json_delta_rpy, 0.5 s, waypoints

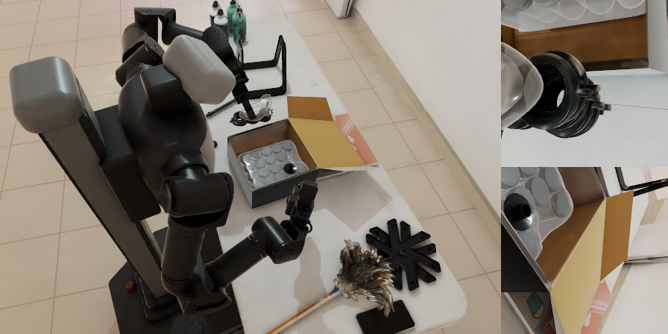R 395 -95 170, 55 72 -42, 75 -65 -12, 0. L 362 265 201, 31 -1 -95, 10 100 2, 55. Camera -65 -655 1242, 25 53 -81, 91 -42 0

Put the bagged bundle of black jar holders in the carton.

{"right": {"position": {"x": 0.1, "y": -0.1, "z": -0.1}, "rotation": {"roll": 0.0, "pitch": 0.1, "yaw": 0.0}}, "left": {"position": {"x": 25.5, "y": -84.9, "z": 1.9}, "rotation": {"roll": -0.9, "pitch": 0.0, "yaw": 2.0}, "grip": 0.16}}
